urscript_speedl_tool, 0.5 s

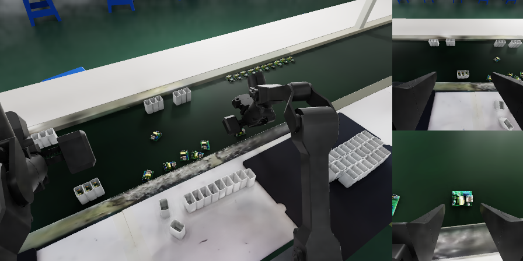R 174 663 659, -16 92 37, 92 0 40, 56. L -280 358 268, -37 64 67, 88 1 48, 86. Camera 689, 0 72 70, 100 0 0

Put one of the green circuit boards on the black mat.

speedl(in_tool([0.000, 0.001, 0.043, 0.00, 0.00, 0.01]), a=5) # right
rq_move(88) # right
speedl(in_tool([0.000, 0.000, 0.000, 0.00, 0.00, 0.00]), a=5) # left
rq_move(1) # left
